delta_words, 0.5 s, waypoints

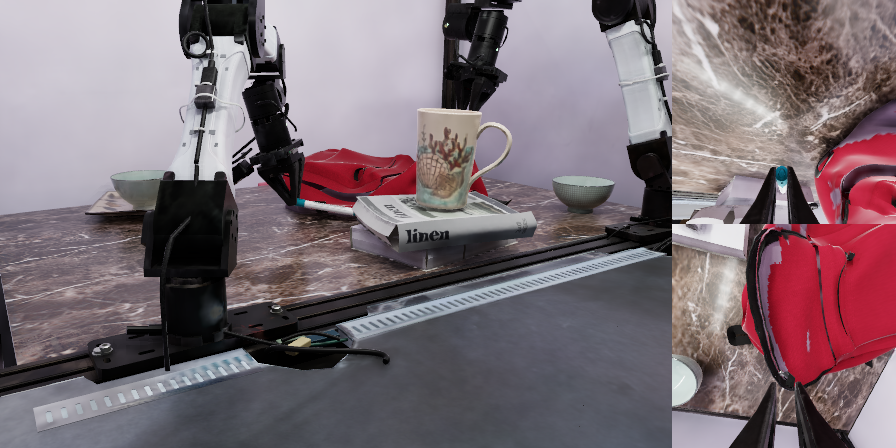R 263 85 1219, -25 96 -11, -77 -13 62, 20. L -78 213 1009, 27 96 1, 24 -8 97, 12. Camera 269, 0 25 97, 100 1 0

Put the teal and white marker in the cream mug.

R right 0 tipaway 0 close 1 L right 67 up 165 near 40 tipaway 27 cw 20 tipleft 23 close 5
